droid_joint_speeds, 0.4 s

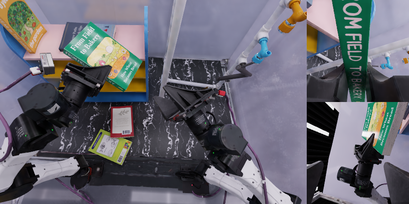R joints 53 49 67 -1 14 90, 183 -70 523, 75 60 29, 19 23 -95, 96. L joints -51 67 101 -36 -38 -62, 262 109 516, 97 -23 -3, -9 -49 87, 23. Camera -28 -41 903, 44 0 -90, 4 -100 2

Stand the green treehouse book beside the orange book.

[0.00, 0.01, 0.00, 0.00, 0.00, -0.01, 0.03, 0.37, 0.01, 0.29, -0.34, 0.25, 0.42, 1.00]
